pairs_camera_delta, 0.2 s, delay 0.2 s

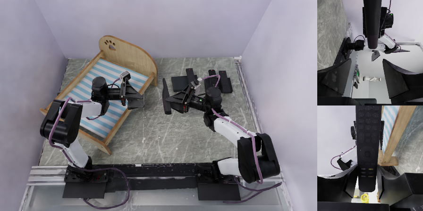R 47 -19 849, -91 -31 27, 9 49 86, 39. L -81 -22 867, 100 -1 1, 1 -49 -87, 70. Camera 958, 2 -50 -86

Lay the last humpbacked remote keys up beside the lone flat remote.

R: position x=+10 y=-42 z=+58 rotation rx=+3.6 ry=+23.2 rz=-1.1 grip=-39 | L: position x=-3 y=+5 z=+0 rotation rx=-0.6 ry=+0.5 rz=+0.7 grip=-1
